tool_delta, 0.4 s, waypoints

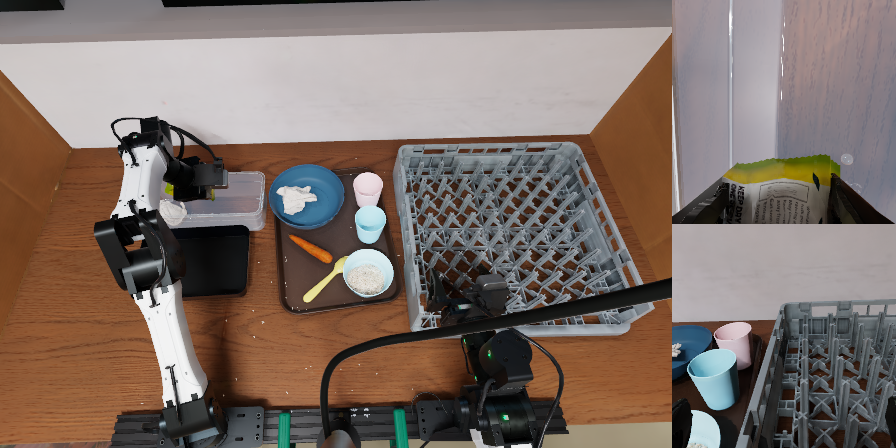R 225 649 263, -12 8 99, 99 7 12, 91. L -342 767 545, 23 93 29, 8 28 -96, 42. Camera 849, -1 87 50, 100 1 0

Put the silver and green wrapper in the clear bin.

R500500500500500500500 L499512518495504499494
